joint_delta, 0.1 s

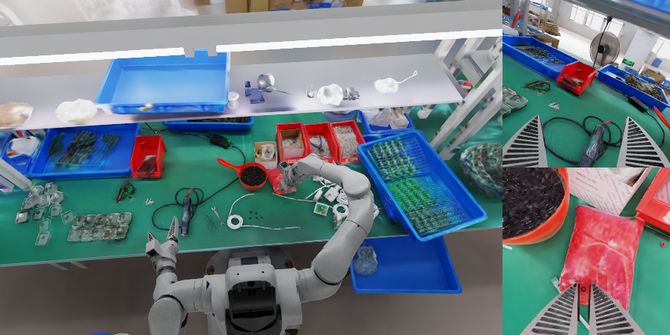R joints 26 -45 -124 -85 107 -43 -8, 592 -214 42, 27 15 -95, 48 -87 0, 14. L joints 145 2 -20 -162 -43 15 16, 346 362 231, 91 22 -36, 34 -89 30, 119. Camera -148 -3 1407, 54 -3 -84, -8 -100 -2

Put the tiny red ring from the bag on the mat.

R495506500507498503502501 L500500500500500500500501
